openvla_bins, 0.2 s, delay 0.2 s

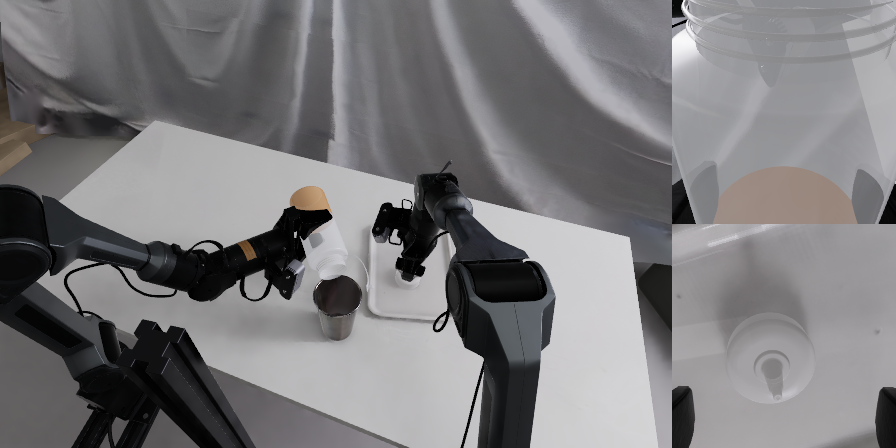R 159 71 833, 0 58 82, 36 -76 54, 81. L -29 9 725, 81 -33 48, -21 61 77, 62. Camera 748, 0 -67 -75

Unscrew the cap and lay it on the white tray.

128 127 128 128 128 128 210 128 128 128 127 128 127 56
